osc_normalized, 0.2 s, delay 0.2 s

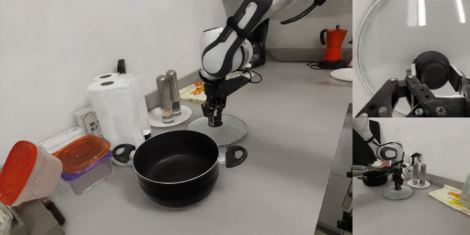R 660 -62 45, -1 0 -100, 10 99 0, 46. Camera 262 598 457, 61 -66 -44, -77 -62 -12

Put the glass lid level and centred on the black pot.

[-0.011, 0.036, 0.228, 0.000, 0.010, 0.000, 0.89]
